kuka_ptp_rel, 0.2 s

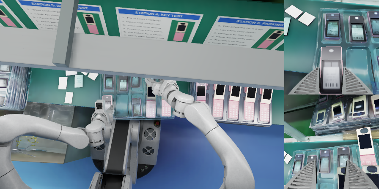R joints 31 -64 -128 -106 139 -29 -23, 609 -166 178, 46 36 -81, 12 -93 -34, 65. L joints -25 29 136 -135 -156 -31 60, 451 74 66, 42 4 -90, 12 -99 1, 50. Camera 346 -137 1328, 15 2 -99, 9 -100 0

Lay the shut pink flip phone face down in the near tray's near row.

R: PTP_REL {A1 -0.37, A2 4.37, A3 -0.23, A4 3.11, A5 -1.23, A6 0.06, A7 -3.37}
R: GRIP(65.7)
L: PTP_REL {A1 -0.32, A2 -0.42, A3 0.52, A4 -0.02, A5 -0.17, A6 -0.08, A7 -0.52}
L: GRIP(38.6)
